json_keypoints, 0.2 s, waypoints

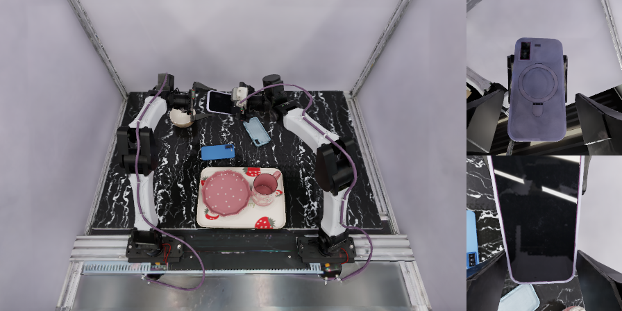R 478 22 235, 31 90 -31, 84 -11 53, 76. L 483 102 240, 12 -96 -26, 85 -4 53, 87. Camera -171 15 976, 50 1 -87, 0 -100 -1
{"right": {"points": [439.9, -85.7, 272.0, 437.3, 27.2, 209.3, 517.7, 16.8, 260.2]}, "left": {"points": [469.3, 217.6, 270.5, 528.8, 100.4, 267.8, 437.7, 104.5, 211.4]}}

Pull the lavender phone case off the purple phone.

{"right": {"points": [439.8, -85.7, 269.2, 455.1, 24.4, 216.5, 501.0, 18.3, 245.2]}, "left": {"points": [469.3, 217.6, 270.5, 529.0, 100.4, 267.9, 437.4, 104.5, 211.2]}}
